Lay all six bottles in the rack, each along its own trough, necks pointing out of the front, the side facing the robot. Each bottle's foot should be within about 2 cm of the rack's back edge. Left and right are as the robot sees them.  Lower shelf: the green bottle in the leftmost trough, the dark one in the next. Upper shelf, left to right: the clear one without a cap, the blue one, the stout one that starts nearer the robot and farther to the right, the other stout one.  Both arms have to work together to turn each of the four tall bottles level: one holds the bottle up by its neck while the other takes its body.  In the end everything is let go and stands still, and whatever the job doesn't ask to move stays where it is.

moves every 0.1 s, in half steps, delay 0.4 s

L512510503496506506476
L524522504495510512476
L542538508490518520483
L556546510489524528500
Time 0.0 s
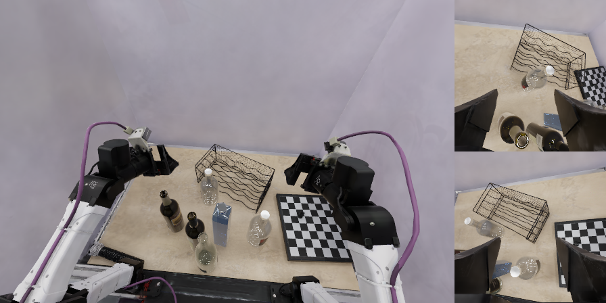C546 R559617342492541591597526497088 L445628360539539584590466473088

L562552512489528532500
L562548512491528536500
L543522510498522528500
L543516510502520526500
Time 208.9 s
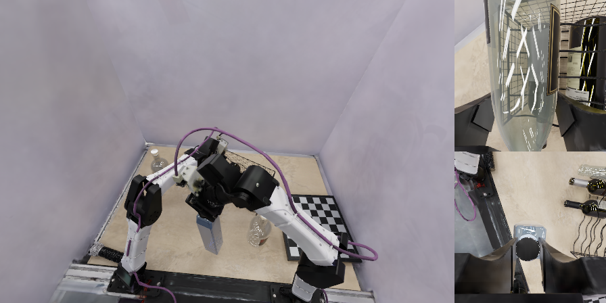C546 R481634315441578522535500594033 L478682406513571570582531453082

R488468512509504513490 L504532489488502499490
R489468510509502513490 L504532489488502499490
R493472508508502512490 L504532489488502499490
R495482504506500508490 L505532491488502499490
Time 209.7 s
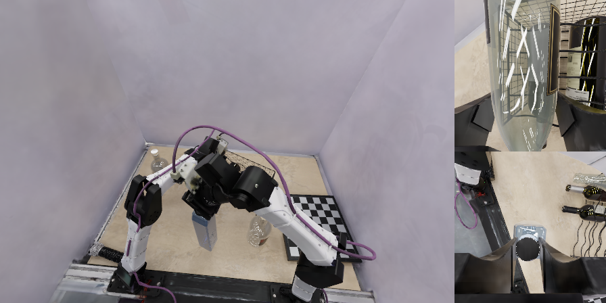C546 R478632317438574526538500593033 L478682406513571570582531453082

R509496496 L504532489488502499490
R507498496 L504532489488502499490
R505504497 L505532491488502499490
R502510499 L505532491488502499490
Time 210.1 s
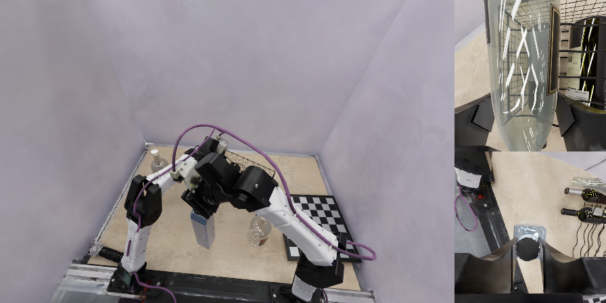C546 R477631317437573526538499593033 L478682406513571570582531453082

R498512501 L504532489488502499490
R498510501 L504532489488502499490
R498506501 L504532489488502499490
R498506501 L504532489488502499490
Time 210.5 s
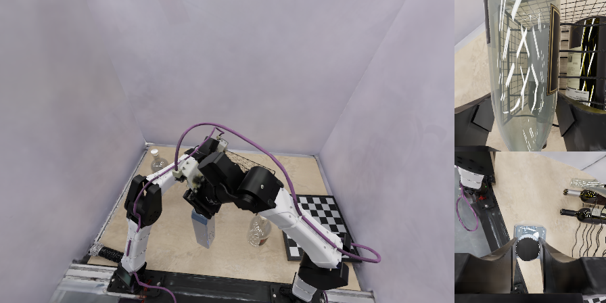C546 R478629317436572527538499593033 L478682406513571570582531453082

R498506501 L504532489488502499490
R498506501 L504532489488502499490
R498506501 L504532489488502499490
R498506501 L504532489488502499490
R498506501 L504526494492500502490
R498506501 L503520496493500504490
R498506501 L501518497489500505490
R498506501 L500514496485500510490
R498504501 L502514495482500509490
R498504501 L500512491482500509490
R498504501 L497512486485502505514
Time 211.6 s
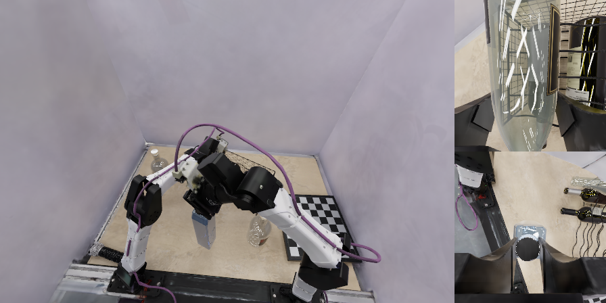C546 R478630317436572527538499593033 L478682406513571570582531453082

R498504501 L497512484487502504506
L498512483488502503506
L493510481487502506500
L489512477487502509500
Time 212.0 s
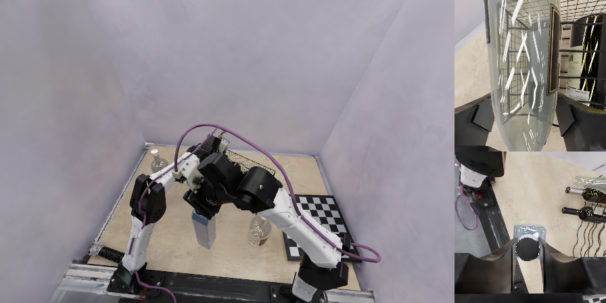C546 R478630317436572527538499593033 L478682408511573568582532452082

L487512473487504509500
L485512474487504509500
L485512474487502509500
L485512474487502509500
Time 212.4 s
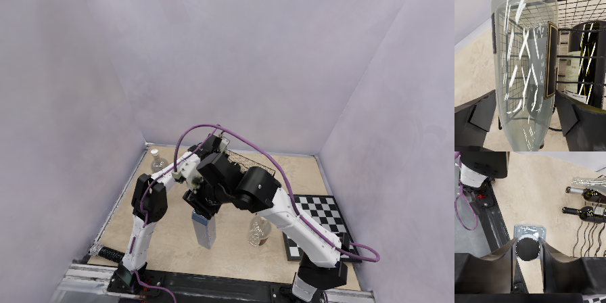C546 R478631317437573527538499593033 L480682409512572568583530453087

L487512478488502508500
L489512481492500506500
L495496485497500504500
L497482486502500499500
